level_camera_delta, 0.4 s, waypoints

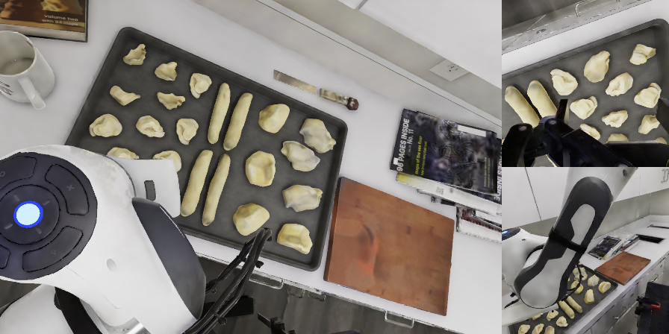R -39 548 71, 6 98 17, -81 -5 58, 88. Camera 724, 31 93 21, 95 -32 0

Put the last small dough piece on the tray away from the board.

done
